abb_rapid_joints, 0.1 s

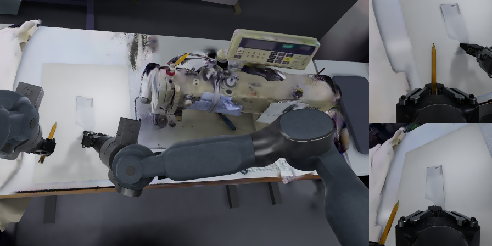R joints -170 -91 101 81 135 25 47, 497 248 11, 57 40 -72, 2 -88 -47, 0. L joints 109 50 -34 -105 -132 24 -6, 425 345 50, 13 -4 -99, -25 -97 0, 10. Camera 146 198 840, 40 -26 -88, -11 -96 24
T_ROB_R: MoveAbsJ [-169.6,-91.4,100.7,81.1,134.8,24.7,46.7], vmax, fine, tool0;
T_ROB_R: g_MoveTo 0.0;
T_ROB_L: MoveAbsJ [108.5,50.1,-33.7,-105.0,-132.2,24.5,-5.7], vmax, fine, tool0;
T_ROB_L: g_MoveTo 10.3;

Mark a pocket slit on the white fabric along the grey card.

T_ROB_L: MoveAbsJ [108.3,50.3,-33.5,-105.0,-132.2,24.2,-5.4], vmax, fine, tool0;
T_ROB_L: g_MoveTo 0.0;
